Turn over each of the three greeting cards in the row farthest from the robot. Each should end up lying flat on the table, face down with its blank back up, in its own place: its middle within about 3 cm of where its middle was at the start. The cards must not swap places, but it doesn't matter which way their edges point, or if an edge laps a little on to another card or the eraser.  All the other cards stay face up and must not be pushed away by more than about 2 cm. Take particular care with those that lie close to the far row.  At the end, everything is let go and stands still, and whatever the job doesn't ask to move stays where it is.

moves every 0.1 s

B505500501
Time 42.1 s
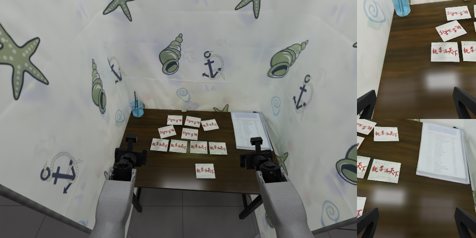C549 R586686363507564576599485503089e579651213 L446682365493562578599514498089e451651214 E500549

B510500500
R500502499 L501500498 B515500500
B519500500
B520500500
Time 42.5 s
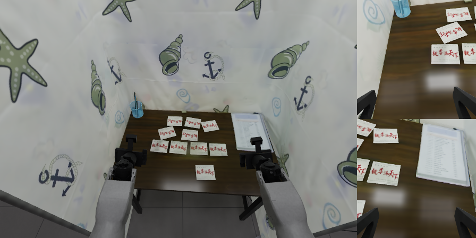C549 R588688361507564577599485503089e582654211 L448684363493562578599514499089e454654211 E500549

B520500500
B520500500
B520500500
B520500500
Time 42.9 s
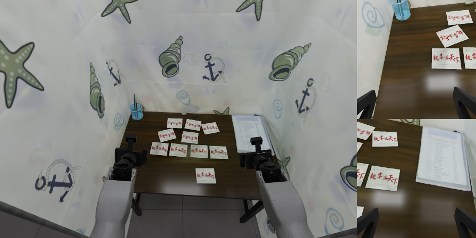C549 R586692358508564576599485502089e578657208 L446688362494562578599514497089e450658210 E500549

B521500500
B521500500
B521499500
B520499500
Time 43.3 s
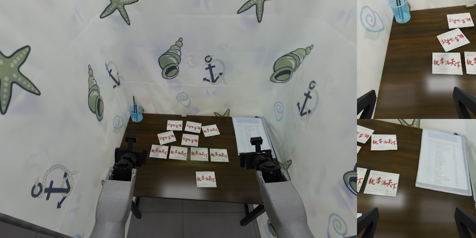C549 R583685356507564577599485503089e577651206 L443682357492562578599514499089e449651206 E500549

B520499500
B520499501
B520499500
B520499500
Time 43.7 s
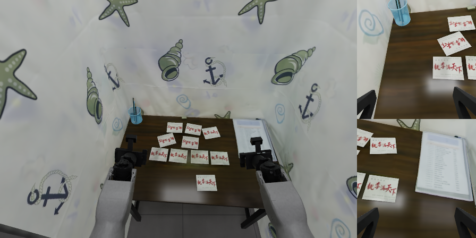C548 R586689360507564577599485503089e580654210 L446685362493562578599514498089e452654210 E500549

B520499500
B520499500
B521499500
B521499500
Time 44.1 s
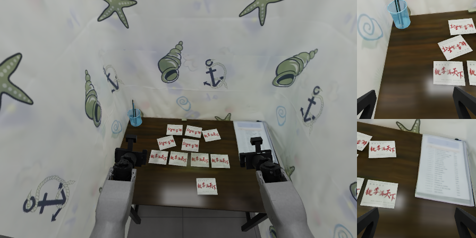C549 R586689362507564577599485504089e581655212 L446685363492562578599514499089e453655211 E500549

B521499500
B521499500
B520499500
B520499500
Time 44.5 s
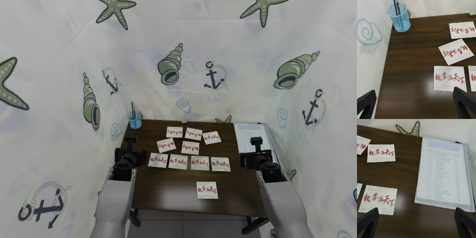C549 R591686363507564576599485503089e585652213 L451682365493562578599514498089e457652213 E500549

B520499500
B520499500
B520499500
B520499500
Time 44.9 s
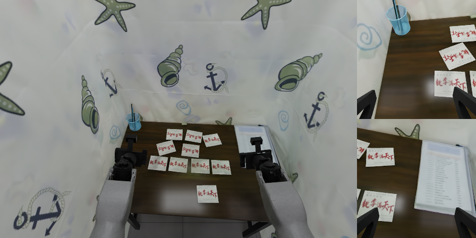C549 R590691363508564576599485502089e582656213 L450687366494562578599514497089e454656215 E500549

B520499500
B520499500
B521499500
B521499500
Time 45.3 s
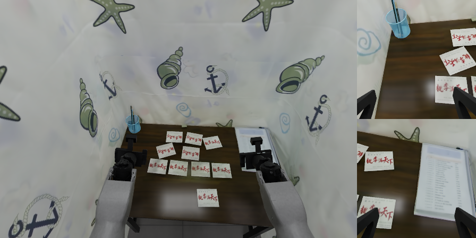C549 R585687360507564577599485503089e580653210 L445683361492562578599514499089e452653210 E500549

B521499500
B520499500
B520499500
B520499500
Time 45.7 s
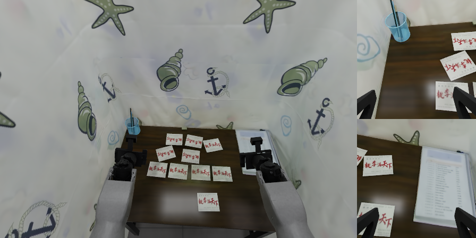C549 R587688360507564577599485503089e581653210 L447684362493562578599514498089e453654211 E500549

B520499500
B520499500
B520499500
B520499500
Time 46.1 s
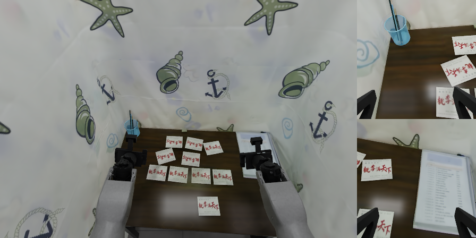C548 R585685361508564576599485502089e578650211 L445681364493562578599514498089e450651213 E500549

B521499500
B521499500
B521499500
B521499500
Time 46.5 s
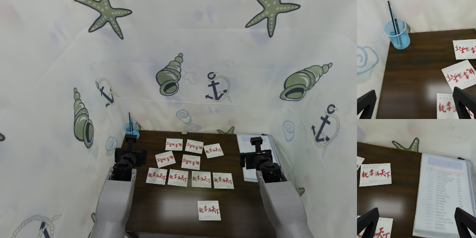C548 R586686362507564577599485503089e581652212 L446682363493562578599514499089e453652212 E500549

B520499500
B520499500
B520499500
B520499500
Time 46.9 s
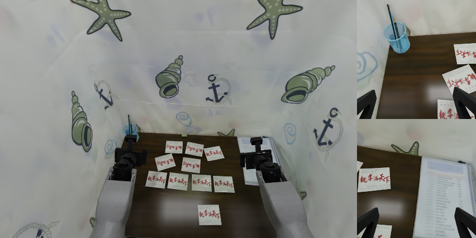C549 R585686360507564576599485503089e579651209 L445682361493562578599514498089e451651210 E500549

B520498500
B520498500
B520499500
B521499500
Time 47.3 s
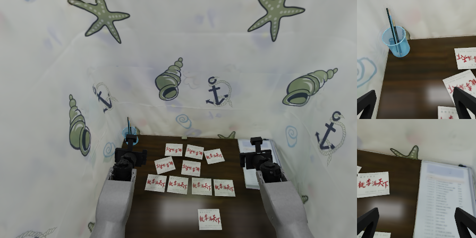C548 R586687362507564576599485503089e580653212 L446683364493562578599514498089e451653213 E500549

B521499500
B521499500
B521499500
B520499500
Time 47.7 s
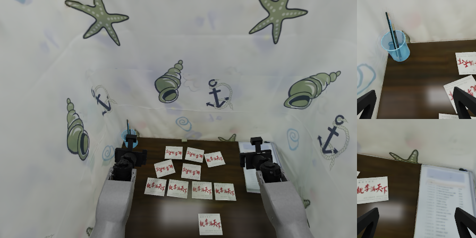C548 R588686360507564576599485503089e582651210 L448682362493562578599514498089e454652211 E500549

B520499500
B520499500
B520499500
B520499500
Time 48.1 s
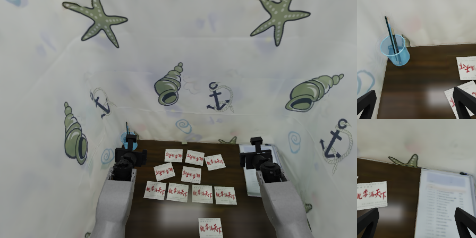C548 R590688357508564576599485502089e583653207 L450684360494562578599514497089e455653209 E500549

B520499500
B520499500
B521499500
B521499500
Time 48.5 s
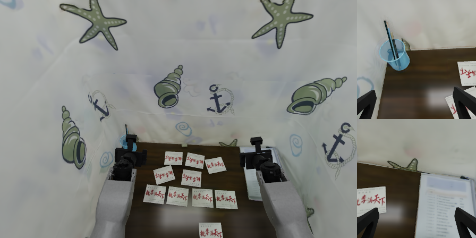C549 R587687359507564577599485503089e581652209 L447683360493562578599514498089e453653209 E500549

B521499500
B520499500
B520499500
B520499500
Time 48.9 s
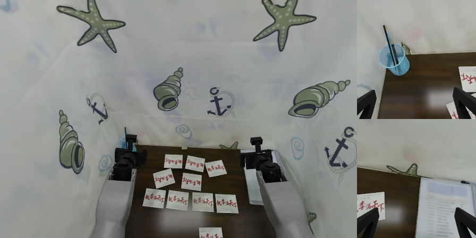C549 R583690360507564577599485504089e578656209 L443686360492562578599514499089e450656209 E500549

B520499500
B520499500
B520499500
B520499500
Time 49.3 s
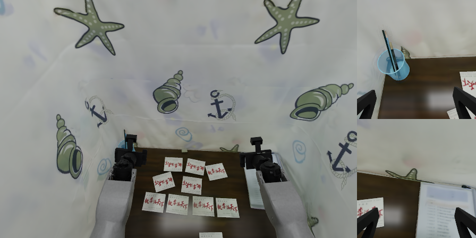C549 R588690358508564576599485503089e582655208 L448686360493562578599514498089e454656209 E500549

B521499500
B516499500
B511499500
B506499500
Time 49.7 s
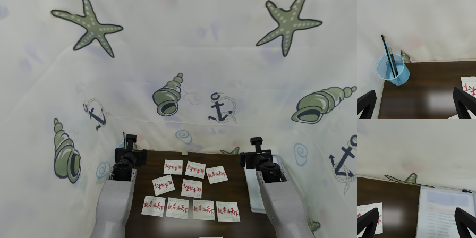C548 R585687361508564576599485503089e579652211 L445683363493562578599514498089e450652212 E500549

hold
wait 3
Le500500500
L501499501501501503500e501500499
L502497501503503506500e502500497
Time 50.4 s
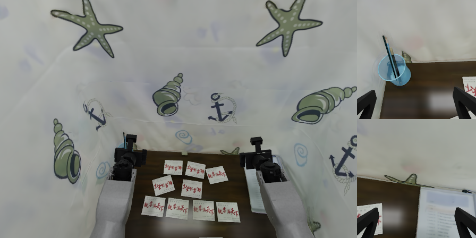C548 R585687361508564576599485503089e579652211 L444682363492561579599516498089e451652211 E500549

L503496500504505508500e503500494
L508496499505506510500e504500492
L511496498505507512500e505500491
L514494498506510514500e505500490
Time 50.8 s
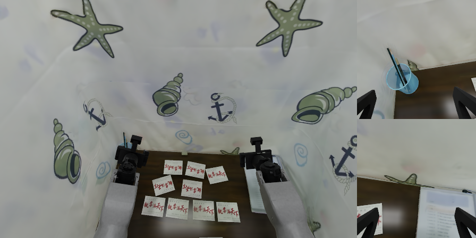C548 R585687361508564576599485503089e579652211 L446680363490555583595530492089e451652209 E500549

L516493497506511516500e506500489
L518494496506512518500e506500488
L523495494505514518500e507500487
L526497492505516519500e507499486
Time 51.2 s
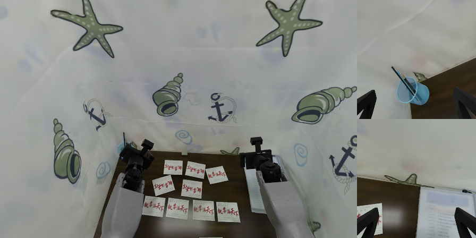C548 R585687361508564576599485503089e579652211 L454676362494543590579557478089e454652204 E500549

L528498491504516520500e507499486
L530502488502517521500e507499486
L532503487501518521500e508499486
L530505486501517521500e507499486
